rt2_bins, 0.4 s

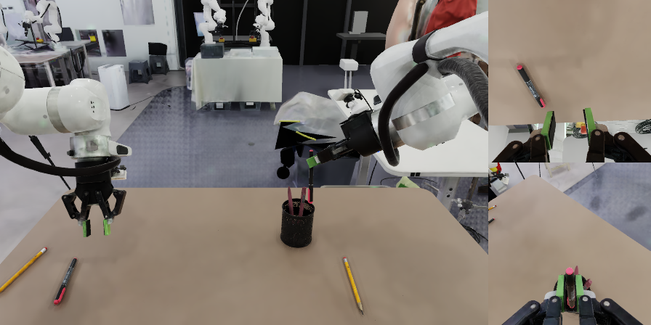R 611 -173 227, 38 70 -61, 78 -59 -19, 10. L 512 337 96, -47 -7 -88, 13 -99 1, 35. Camera -108 -11 593, 89 1 -46, 1 -100 -1

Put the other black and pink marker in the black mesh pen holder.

0 129 137 129 131 115 136 255 124 155 114 128 128 128 147
